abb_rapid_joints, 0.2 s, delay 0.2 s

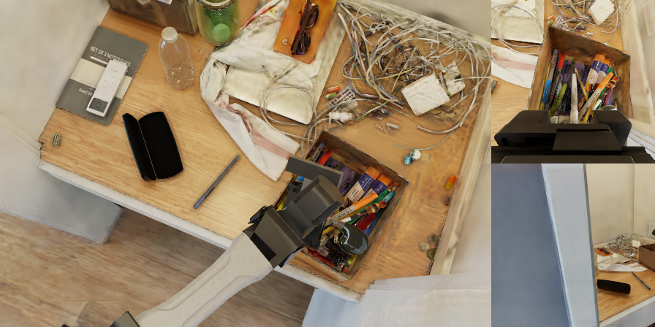R joints -23 142 130 -47 -1 -29, 517 -243 88, 47 -19 -86, 5 -97 23, 25. Camera 360 -186 1007, 23 11 -97, 45 -89 0
MoveAbsJ [-23.3,142.1,129.7,-47.2,-0.7,-29.1], vmax, fine, tool0;
g_MoveTo 25.2;

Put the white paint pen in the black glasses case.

MoveAbsJ [-23.3,142.1,129.8,-46.5,-0.5,-29.3], vmax, fine, tool0;
g_MoveTo 0.0;
